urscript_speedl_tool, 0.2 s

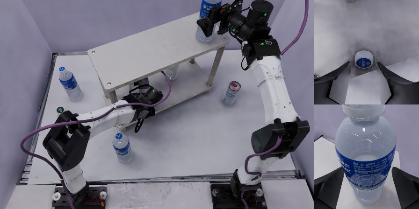R 181 498 668, -58 6 81, 81 0 58, 81. L -62 848 502, -10 74 67, 99 1 13, 42. Camera 942, 0 85 53, 100 0 0

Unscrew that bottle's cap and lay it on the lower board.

speedl(in_tool([0.016, -0.004, -0.008, 0.00, 0.03, -0.02]), a=5) # right
rq_move(10) # right
speedl(in_tool([0.002, 0.000, -0.002, -0.02, 0.00, -0.02]), a=5) # left
rq_move(128) # left
